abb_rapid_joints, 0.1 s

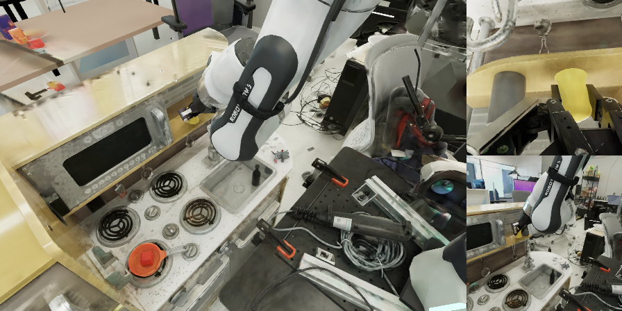R joints 22 34 -15 -127 4 200 12, 687 66 289, 65 -2 -76, 5 100 1, 32. Camera 204 388 755, 46 -47 -75, -71 -70 0
MoveAbsJ [21.9,34.2,-15.0,-127.0,3.5,199.9,11.8], vmax, fine, tool0;
g_MoveTo 32.1;

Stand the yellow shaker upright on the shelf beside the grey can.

MoveAbsJ [20.0,37.0,-13.8,-122.7,1.9,199.0,11.3], vmax, fine, tool0;
g_MoveTo 0.2;
